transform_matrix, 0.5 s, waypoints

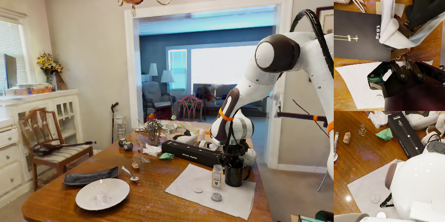R 369 -429 15, -1 -6 -100, -100 8 0, 32. Camera 225 542 535, 45 -87 -20, -89 -46 -1
matrix: -0.076 -0.997 -0.007 0.369 -0.995 0.076 -0.058 -0.429 0.058 0.003 -0.998 0.015; gripper: 0.032

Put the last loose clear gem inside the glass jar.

matrix: -0.076 -0.997 -0.006 0.369 -0.995 0.076 -0.059 -0.429 0.059 0.002 -0.998 0.015; gripper: 0.000
